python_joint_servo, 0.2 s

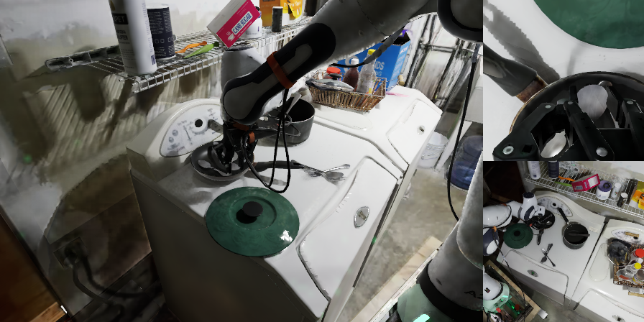R joints 4 13 10 -122 -3 136 24, 556 139 41, -1 2 -100, 13 99 2, 37. Camera 13 533 548, 64 -50 -58, -60 -80 2
arm.servo_j([0.069, 0.220, 0.170, -2.124, -0.052, 2.370, 0.414])
arm.gripper.move(0.037)

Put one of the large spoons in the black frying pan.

arm.servo_j([0.087, 0.243, 0.161, -2.116, -0.096, 2.382, 0.465])
arm.gripper.move(0.000)
